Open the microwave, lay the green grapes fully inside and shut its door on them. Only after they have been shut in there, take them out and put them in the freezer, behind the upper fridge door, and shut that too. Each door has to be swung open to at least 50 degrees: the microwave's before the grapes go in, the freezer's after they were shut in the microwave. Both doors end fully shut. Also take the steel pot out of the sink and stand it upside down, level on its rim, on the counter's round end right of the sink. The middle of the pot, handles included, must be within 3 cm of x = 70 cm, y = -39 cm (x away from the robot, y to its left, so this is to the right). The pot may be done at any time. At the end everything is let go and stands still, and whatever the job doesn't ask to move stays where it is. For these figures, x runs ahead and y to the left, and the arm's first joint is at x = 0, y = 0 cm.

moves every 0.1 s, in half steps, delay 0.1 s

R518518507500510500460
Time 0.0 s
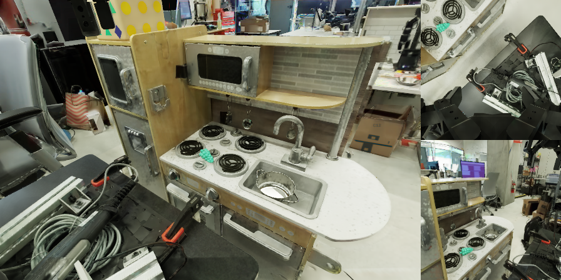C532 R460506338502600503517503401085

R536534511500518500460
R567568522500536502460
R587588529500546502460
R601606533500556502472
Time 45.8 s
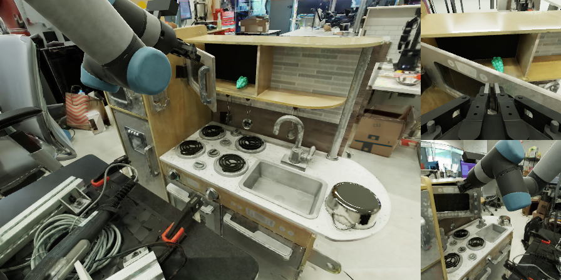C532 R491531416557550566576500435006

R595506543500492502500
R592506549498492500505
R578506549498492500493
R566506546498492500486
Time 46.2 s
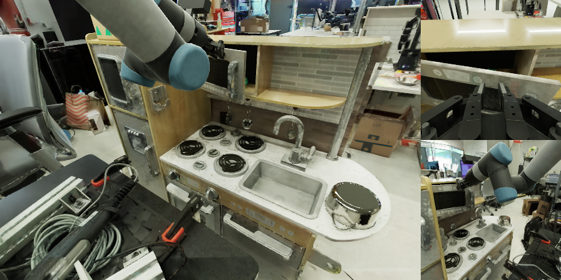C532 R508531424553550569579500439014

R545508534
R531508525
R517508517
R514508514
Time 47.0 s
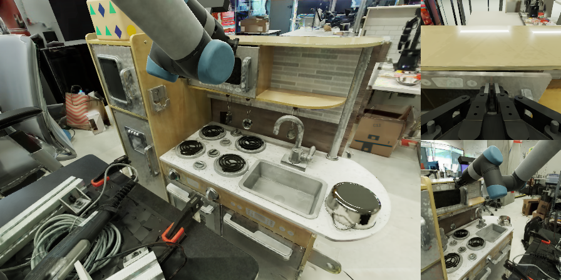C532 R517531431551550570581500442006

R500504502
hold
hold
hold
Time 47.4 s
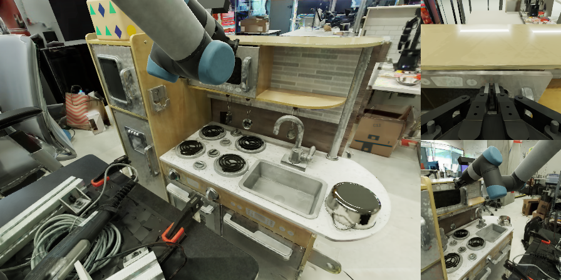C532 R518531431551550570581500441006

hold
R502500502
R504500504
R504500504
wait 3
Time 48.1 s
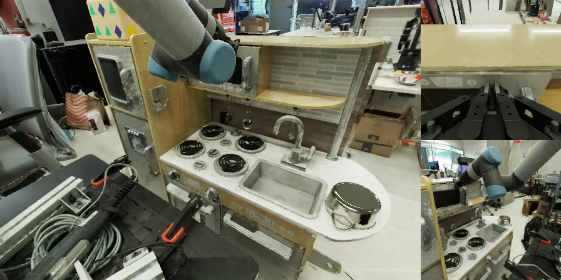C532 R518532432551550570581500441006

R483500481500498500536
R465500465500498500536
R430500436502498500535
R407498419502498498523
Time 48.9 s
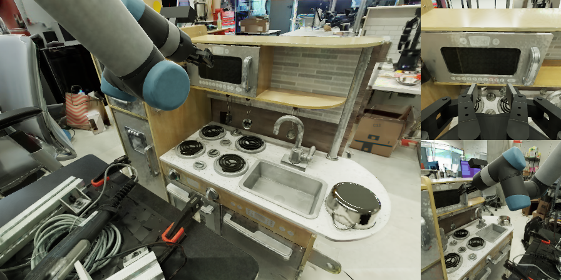C532 R492535414547549574584501446042

R356518449508484494500
R356518449508482496500
R355518457508486494500
R353520467508488494500
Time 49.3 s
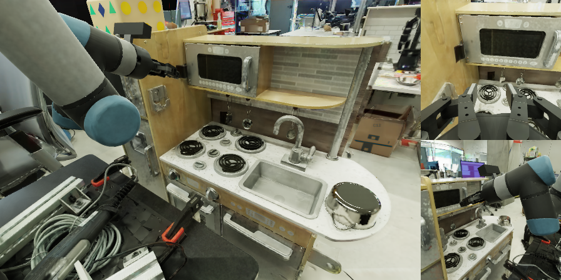C532 R466540405541544580589501455042

R350524491508494494500
R352526507508496496500
R355528527508500496500
R363526535508502496500
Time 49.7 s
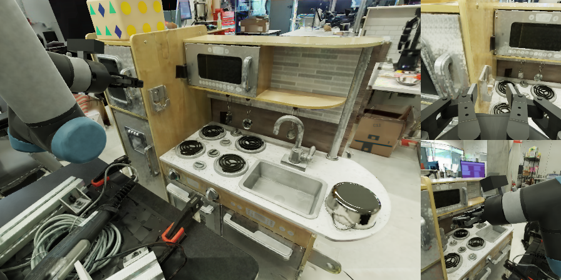C532 R439544404539538584591500458042

R395520532506502496500
R425512521504502498500
R466504509
R486500504
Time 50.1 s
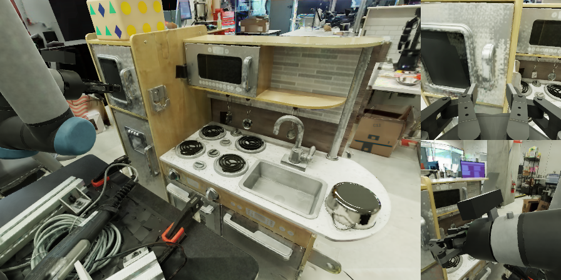C532 R421548409540535585590500457042

hold
hold
R507506516
R515512533
R524520549
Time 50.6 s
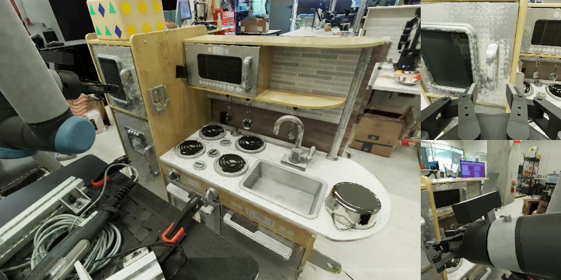C532 R420549411540535585590500457042

R526522553
R522520547
R519516537
R515512529
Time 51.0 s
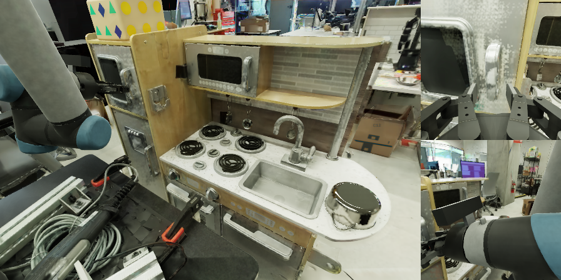C532 R425552420540534585590500457042

R515512527
R509508516
R506504506
R502500500500500500466
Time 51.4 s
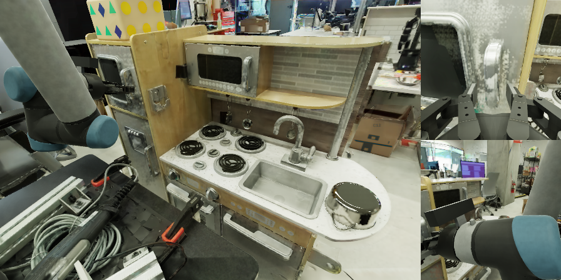C532 R426554424540534585590500457042

R502500500500500500466
R500500500500500500467
R500500500500500500482
R500500500500500500488
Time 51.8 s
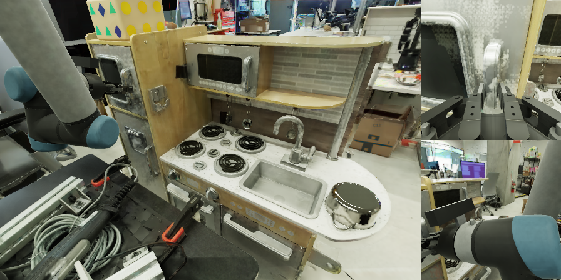C532 R427554424540534585590500457020

R500500500500500500488
R500500500500500500488
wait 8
R481500483500498500490
R461500465500496500490
R438498450500494500490
R426500447500492500490
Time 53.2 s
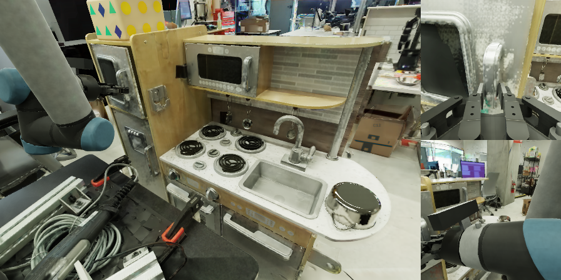C532 R423554420539534585591500458021

R425500455500494500490
R433500464
R463500481500498500514
R482500489500498500509
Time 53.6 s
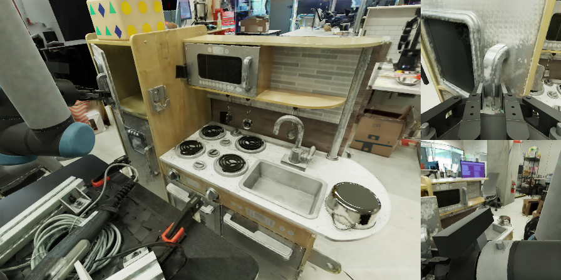C532 R410554413537534587592500461022

R498500496500498500509
R498500496
hold
hold
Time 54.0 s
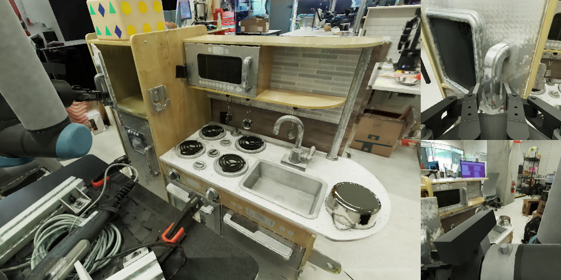C532 R409554412536534587592500462031

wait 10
R491490478500500500505
R480480453500500500505
R508480442498482502475
R544488447496462502470
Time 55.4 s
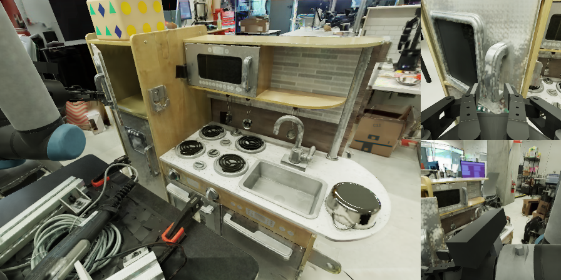C532 R408552407535534587593500463035

R587502469492446502471
R567502486494460500487
R584508499494454500500
R580512513494446500500
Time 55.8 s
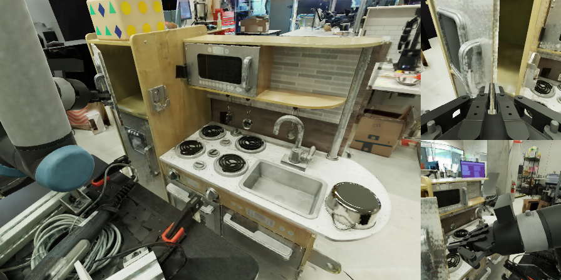C532 R419552402509539592600500490006

R595512527492430500500
R542504557496442500500
R503498576500454498500
R477496579502466500500
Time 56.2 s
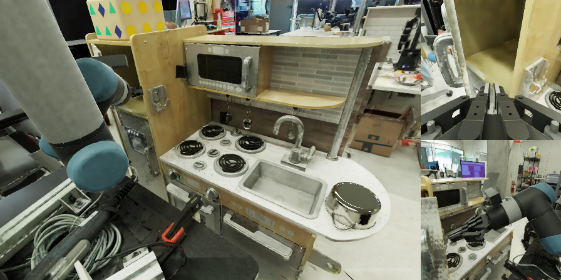C532 R431554408475542587596501527006

R478498567500472500500
R487500538500486500500
R493502516
R490502494
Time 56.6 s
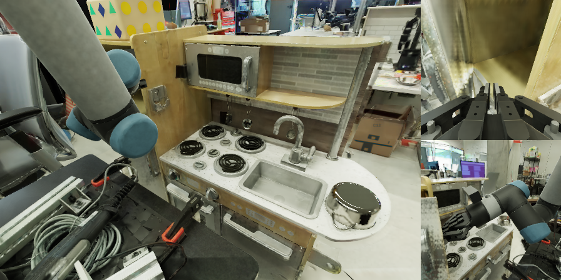C532 R427554419463542583591500541006

R480504485500502500500
R473502479500506500500
R471502479500506500500
R459502473498510500500
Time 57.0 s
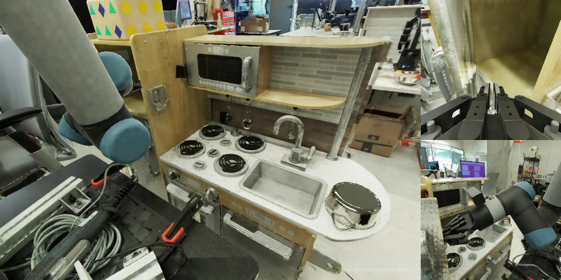C532 R424554416465542584592500539006

R447502466500512500500
R427500461500516500500
R415502461500516502500
R401502469498510502500
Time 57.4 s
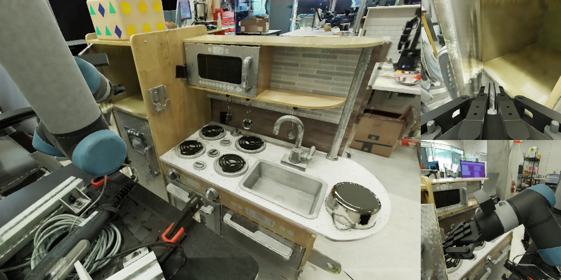C532 R411554409473542587595500530006

R399504477
R412502489
R430504494
R464504499
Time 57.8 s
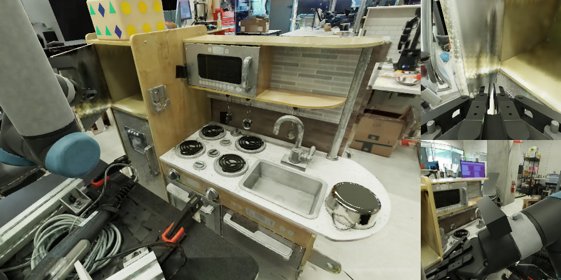C532 R394553406474542587596500528006

R486504500
hold
hold
R526498495500508500500
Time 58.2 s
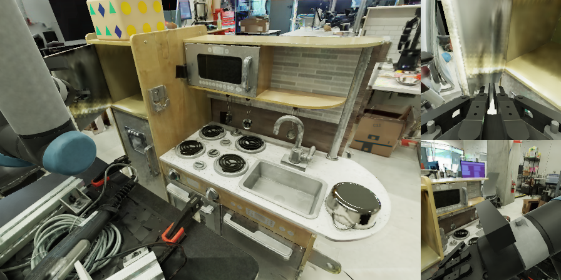C532 R392554406474542587596500528006

R552494490502516500500
R599486479502530500500
R627482472502538500500
R651478467502544500500
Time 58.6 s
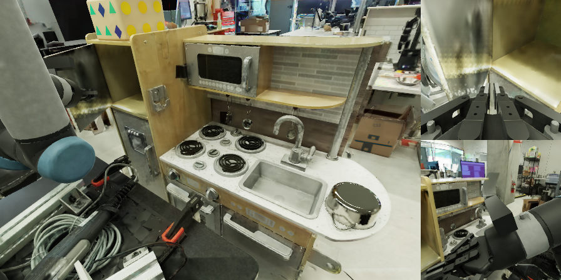C532 R404552403485541590599500516006

R655476467504544498500
R659476475504542498500
R659476479504540498500
R658476491504538500536
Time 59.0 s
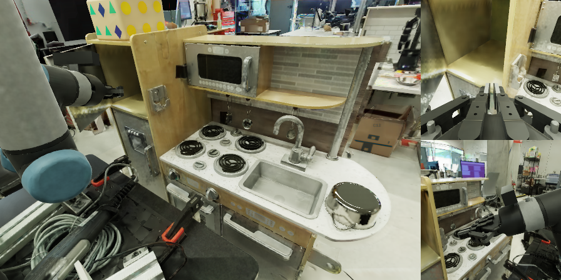C532 R433549398510540591599500489006

R658476497504536500536
R660478509504530498535
R658478513504528498523
R657478521504526498510
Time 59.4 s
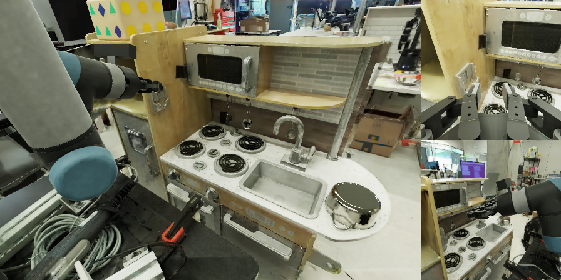C532 R461545398529538588595500468037

R657480523502524498500
R657482525502524498500
R657484525502524498500
R653486525504524500500
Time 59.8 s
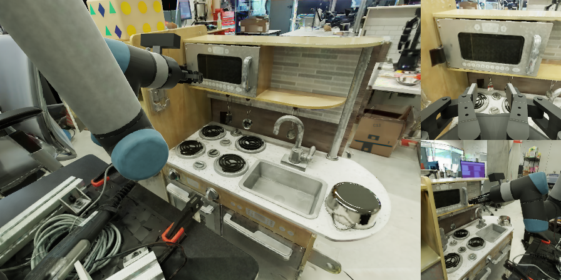C532 R490542403543536583589500454042

R649486523502522500500
R615490518502516500500
R584494513500512500500
R540498505500506500500
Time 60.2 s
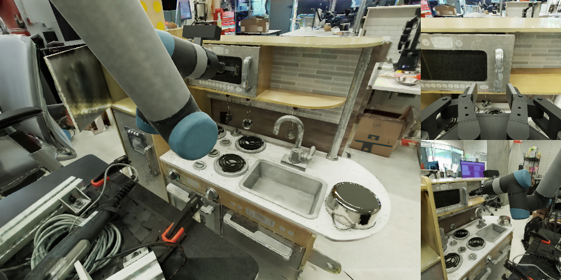C532 R514539407553534578582500443042

R518500501
R504502498
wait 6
R512508514
R523514531
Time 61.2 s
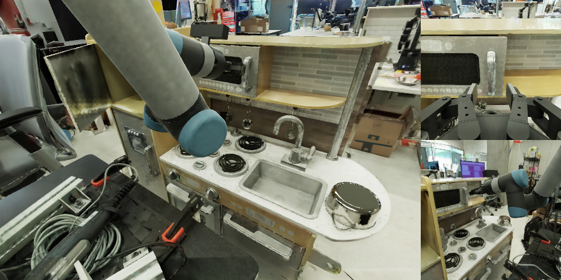C532 R518539408555534576581500442042

R534522547
R536524553
R530522547
R523516539
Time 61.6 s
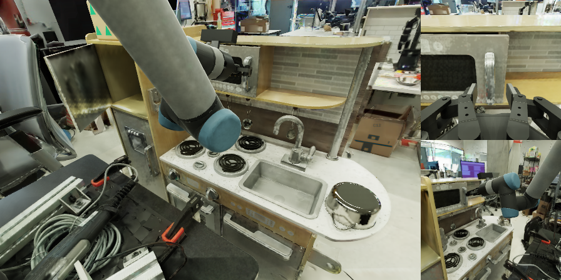C532 R524543415555534576581500442042

R517512531
R517512529
R509508518
R502504508
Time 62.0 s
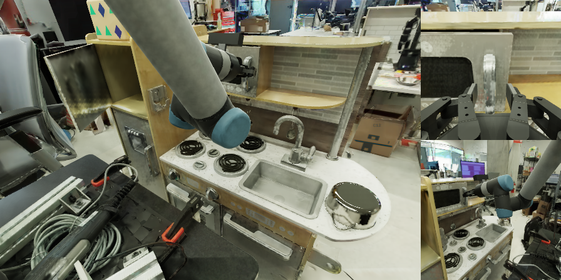C532 R528545421555534576581500442042

R496500502500500500466
R496500502500500500466
R496500502500500500467
R496500502500500500482
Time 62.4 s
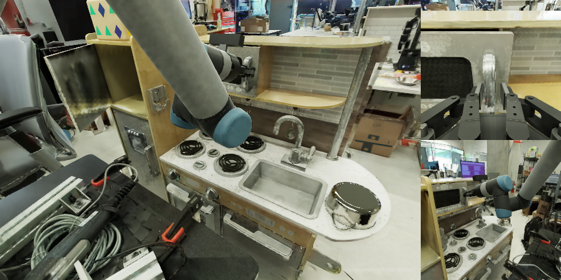C532 R528545421555534576581500442021

R500500500500500500491
R500500500500500500491
R500500500500500500491
hold
R483500481500510500490
R465500465500520500490
R444500446500528500490
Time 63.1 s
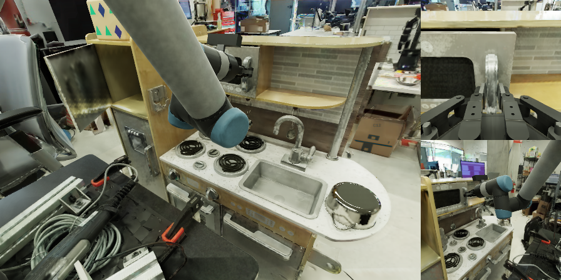C532 R526545420557534574579500439017

R434500444500530500490
R424500443500528500490
R420500447500526500490
R416500453500524500490
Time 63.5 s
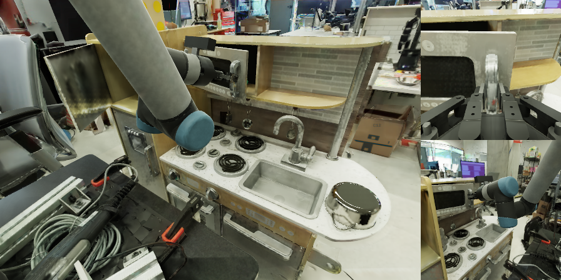C532 R515545410570534563567500425017

R413500457500524502490
R411500465500522502490
R409498469500522500490
R407498475498522500490
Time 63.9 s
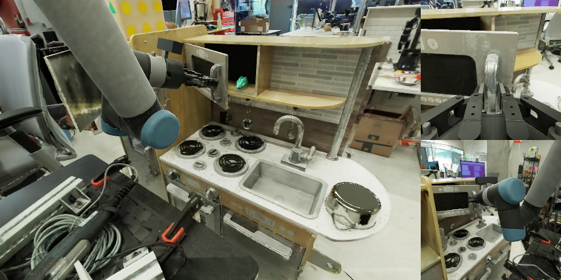C532 R497545401580534549552500415018

R405500481500520500490
R404500487500520500490
R402498493500518500490
R402498499500518500490
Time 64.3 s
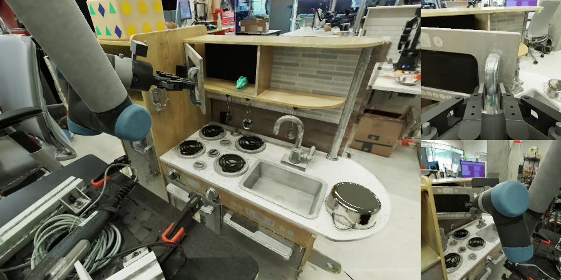C532 R483545398586534539541500409018

R402500505500518500490
R416500509500516500490
R426500511500514500490
R458500509500506502514
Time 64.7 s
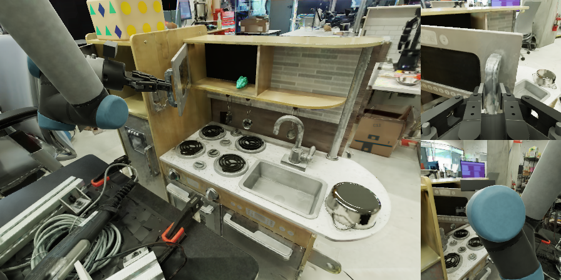C532 R467545398590534528530500405019

R480500507500502502512
R496500504498498502512
R496498504500498500505
R498498502
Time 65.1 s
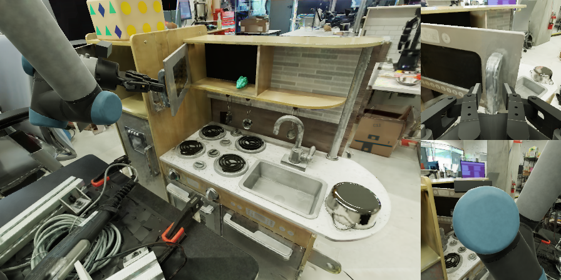C532 R463546399590535526528500404031

R498496502
hold
hold
hold
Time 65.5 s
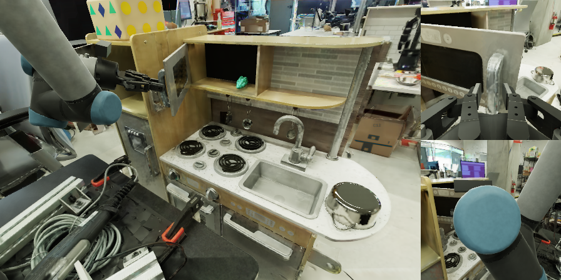C532 R463545399590534527529500404031

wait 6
R478492493500500500509
R458484487500500500509
R462482453498488500509
R481484425498474502500
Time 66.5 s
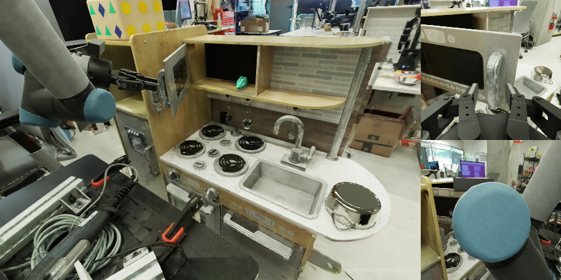C532 R458544397590534528529500404040

R527498399498458504500
R566508394498452506500
R611514424496448506522
R627512460496448506522
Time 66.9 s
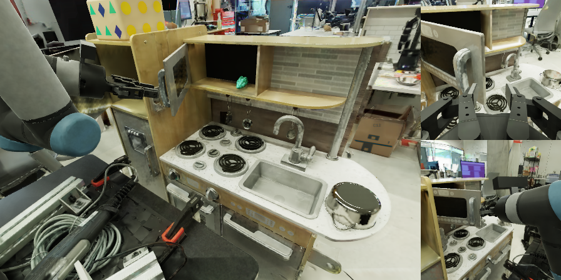C532 R466544378576538552557500418041

R640508511496454506521
R639506535494460506508
R628506572494466504500
R617508586494470504500
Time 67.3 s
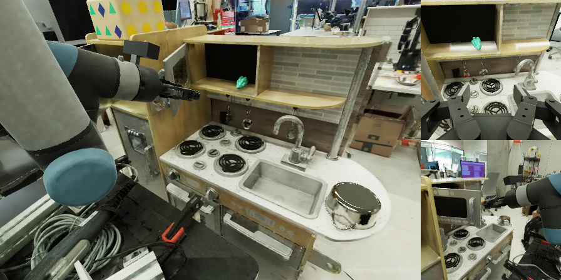C532 R491545384557543570577500437062

R592514611496480504500
R578518621496486504500
R563524634498490502500
R561524634498490502500
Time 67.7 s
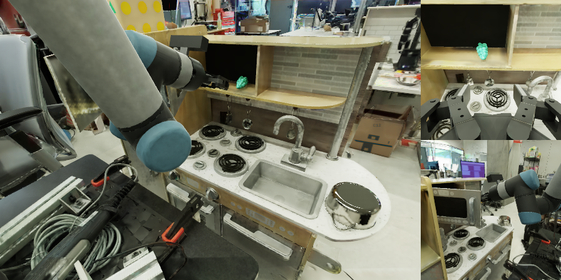C532 R505547402549545575584500445062

R555524632498492502500
R554524626496494504500
R541522595496496502500
R530518569498496502500
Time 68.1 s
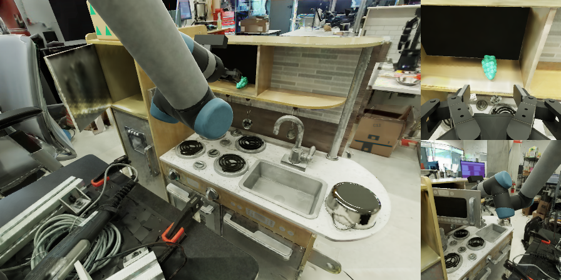C532 R516550428544547576587500450062

R515512533
R508510514
R502508500
R502508500
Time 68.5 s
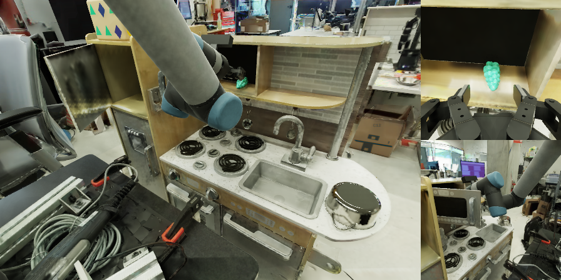C532 R518551432544546577587500451062

R502508500
R500506500
hold
hold
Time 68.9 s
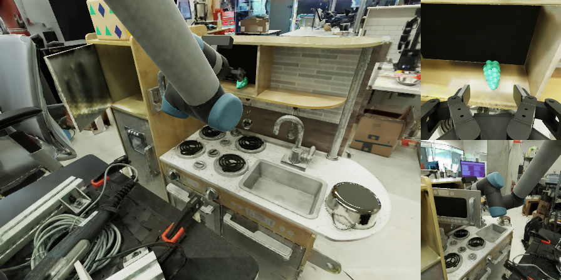C532 R518552432543547577587500451062

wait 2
R511508520502502498500
R523514539506502498500
R534524561508504496500
R538526567508504494500
R538530569506506494500
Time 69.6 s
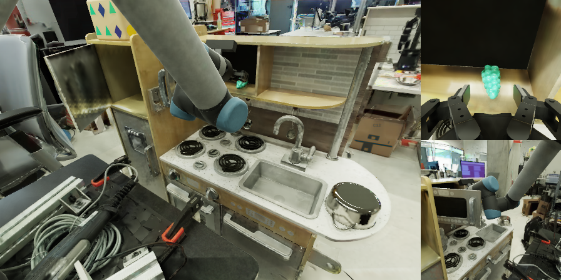C532 R522555440545544578586500449062

R536530563504508498500
R528528549502508500500
R521522539500506500500
R515518527
